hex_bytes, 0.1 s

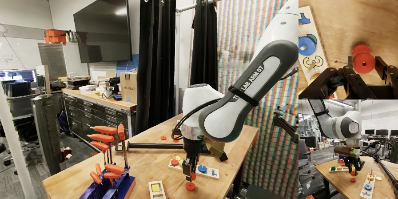R 149 416 469, 0 100 0, -55 0 -83, 36. Camera 475, -1 24 97, 100 3 0

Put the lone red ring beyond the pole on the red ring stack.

8018008148028027EAFF7
